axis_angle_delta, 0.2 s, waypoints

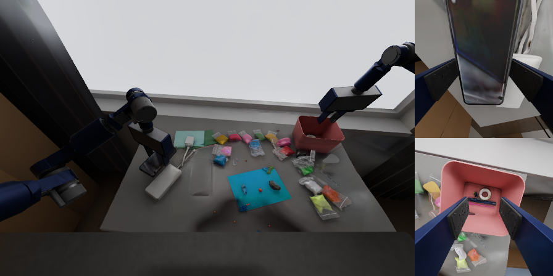R 651 -511 155, 23 -3 -97, 5 -100 4, 46. L 523 199 58, 2 1 -100, -50 -86 -2, 77. Base. Head 0 49. Camera 117 -2 646, 66 0 -75, 0 -100 0

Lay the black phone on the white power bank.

right position: 0.0 0.0 0.0; rotation: 0.92 -0.27 -0.28 0.3; gripper: 4.6
left position: -4.6 -2.0 -0.2; rotation: -0.28 0.27 -0.92 2.0; gripper: 6.4
base: 0.0 0.0 0.0
head: 0.0 -0.1
